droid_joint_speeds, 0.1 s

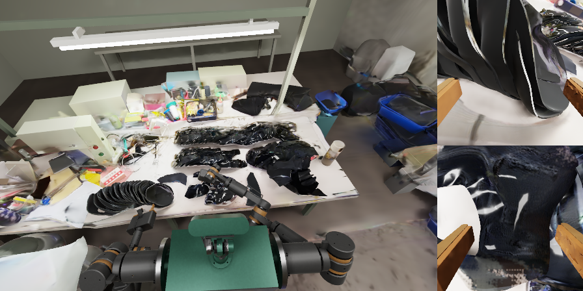R joints 153 -126 42 32 26 -77 -111, 533 75 60, 23 25 -94, -19 -94 -30, 57. L joints -43 -100 106 -144 23 29 -24, 358 430 90, 94 1 -35, 13 -94 33, 72. Camera -128 -4 1213, 65 -1 -76, -4 -100 -2

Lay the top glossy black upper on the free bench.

[0.03, -0.04, 0.00, -0.12, 0.02, 0.07, -0.01, 0.21, 0.00, 0.00, 0.00, 0.00, 0.00, 0.00, 0.00, 0.00]
